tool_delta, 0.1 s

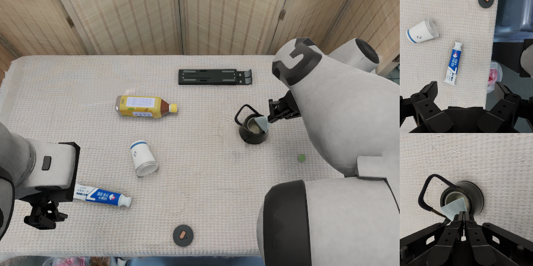R 227 747 370, -36 93 -1, 93 36 -3, 1. L -276 554 102, 0 100 -3, 5 -3 -100, 85. Camera 856, 0 92 39, 100 0 0

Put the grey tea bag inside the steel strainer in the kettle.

R507479496507500497499
